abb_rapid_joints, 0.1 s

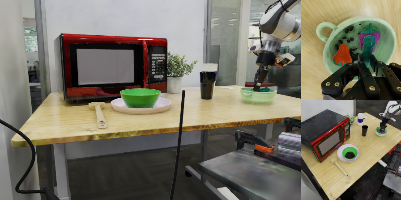R joints -96 48 56 -117 -30 129 -66, 430 -307 60, 0 34 -94, -67 70 25, 21. Camera -178 673 219, 82 -54 -20, -55 -84 0
MoveAbsJ [-96.1,47.7,56.5,-117.4,-29.8,129.3,-66.2], vmax, fine, tool0;
g_MoveTo 20.5;

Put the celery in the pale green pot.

MoveAbsJ [-94.0,50.3,53.5,-115.6,-31.7,131.8,-65.8], vmax, fine, tool0;
g_MoveTo 34.8;
